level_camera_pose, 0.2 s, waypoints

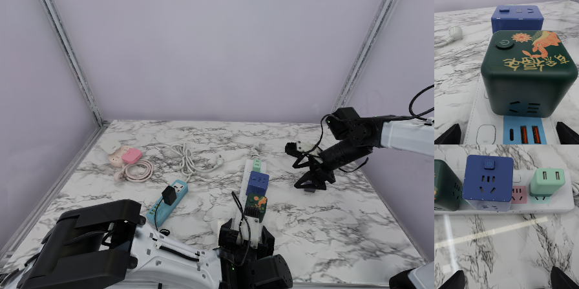R 251 455 397, -57 81 15, 24 -1 97, 75. L 94 548 283, 21 35 91, 97 1 -23, 88. Camera 575, 1 65 76, 100 -2 0
R563614349443581515524499597075 L523637321521535591597501477088

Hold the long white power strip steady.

R551614351423560523524495597076 L525639326521534591597502477089
